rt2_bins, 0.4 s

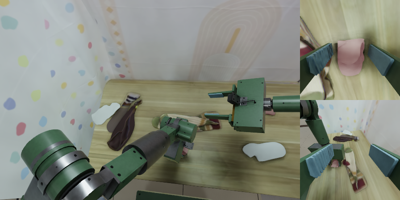R 479 -95 256, 15 86 -50, 98 -17 -1, 71. L 381 -18 25, -2 -23 -97, -97 26 -4, 72. Camera 221 16 817, 42 15 -89, 11 -99 -12

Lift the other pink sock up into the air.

0 127 124 130 128 128 128 47 128 127 125 128 128 128 42
